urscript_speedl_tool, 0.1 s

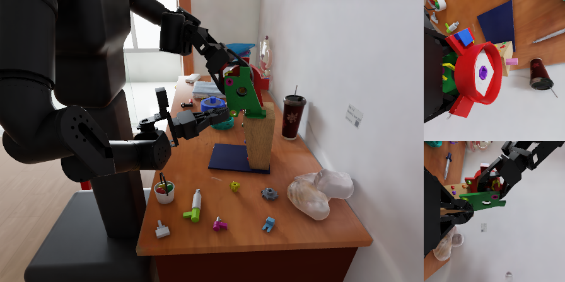R 38 315 695, 94 -17 28, 28 -1 -96, 0. L 101 271 781, 64 66 -40, 68 -73 -11, 70. Camera 552, 0 51 86, 100 1 0

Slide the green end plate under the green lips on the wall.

speedl(in_tool([-0.028, 0.119, 0.062, 1.22, -0.19, 0.16]), a=5) # right
rq_move(255) # right
speedl(in_tool([0.000, 0.000, 0.000, 0.00, 0.00, 0.00]), a=5) # left
rq_move(175) # left
